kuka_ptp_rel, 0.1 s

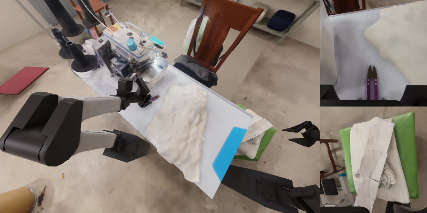R joints -40 136 81 -24 -20 2, 344 -617 -104, 35 14 -93, -59 -73 -34, 74. L joints 2 83 24 13 36 31, 295 327 12, 57 -58 -58, -71 -71 1, 37. Camera 33 181 586, 38 10 -92, 26 -96 0

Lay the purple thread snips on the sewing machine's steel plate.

L: PTP_REL {A1 -0.02, A2 -0.06, A3 0.02, A4 -0.03, A5 -0.04, A6 -0.05}
L: GRIP(0.0)
